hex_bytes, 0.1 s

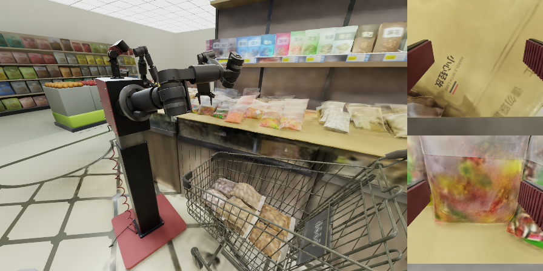R 17 275 1241, 11 91 41, 96 1 -27, 86. L -398 209 1510, 24 96 16, -4 17 -98, 86. Camera 360, 0 40 91, 100 0 0

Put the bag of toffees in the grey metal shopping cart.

7F37FE837800800800000800800800800800800000
